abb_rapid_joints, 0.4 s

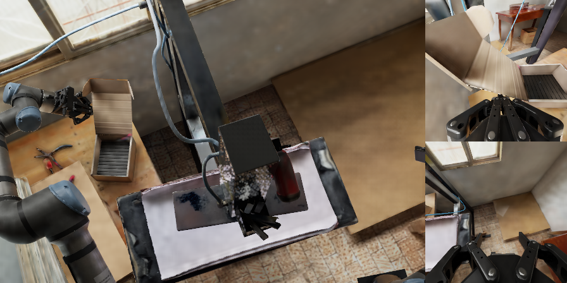R joints -73 -54 -112 -78 81 15, 376 -540 563, 47 -3 -88, -1 -100 2, 88. L joints -73 -157 -42 -94 47 129, 835 405 127, -7 -74 -67, -98 17 -8, 0. Camera 145 83 1587, 32 -6 -95, -18 -98 0
T_ROB_R: MoveAbsJ [-72.9,-54.0,-111.5,-77.7,80.6,15.0], vmax, fine, tool0;
T_ROB_R: g_MoveTo 87.6;
T_ROB_L: MoveAbsJ [-72.6,-157.3,-41.8,-94.2,47.0,128.7], vmax, fine, tool0;
T_ROB_L: g_MoveTo 0.4;

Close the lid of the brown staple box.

T_ROB_L: MoveAbsJ [-71.2,-154.6,-44.4,-99.4,43.5,133.3], vmax, fine, tool0;
T_ROB_L: g_MoveTo 0.1;
